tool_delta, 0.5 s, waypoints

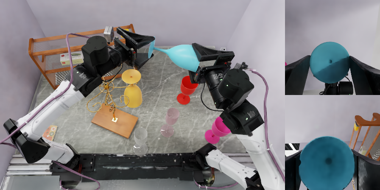R 181 480 444, -15 0 99, 1 100 0, 81. L 30 479 481, 75 0 67, 0 -100 0, 75. Camera 949, 1 86 51, 100 -2 0

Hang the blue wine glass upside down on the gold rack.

R500500499500499500509 L500500500500500500487
